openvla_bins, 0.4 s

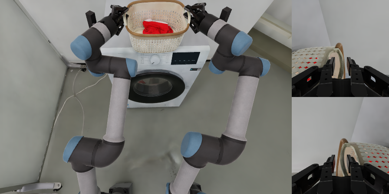R 191 -388 668, -57 -69 45, 12 47 87, 25. L -96 -381 668, 50 -73 47, 10 -49 -87, 26. Camera 1468, 0 -41 -91

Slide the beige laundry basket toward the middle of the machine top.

138 138 122 128 128 128 75 119 138 122 128 128 128 76
